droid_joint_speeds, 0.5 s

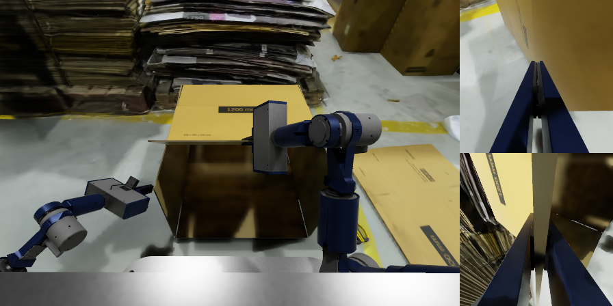R joints -72 117 72 -117 -14 98 94, 549 -49 479, 62 30 -72, -76 0 -65, 4. L joints -79 -66 122 -126 -3 58 -14, 516 277 278, 63 -34 -70, -47 -88 0, 0. Torso joints 11. Base. Camera 117 1 924, 66 0 -75, 0 -100 0

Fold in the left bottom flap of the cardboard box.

[0.00, 0.00, 0.00, 0.00, 0.00, 0.00, 0.00, 1.00, -0.16, -0.56, 0.42, 0.22, 0.55, 0.26, -0.12, 1.00, 0.000, 0.000, 0.000, 0.000]
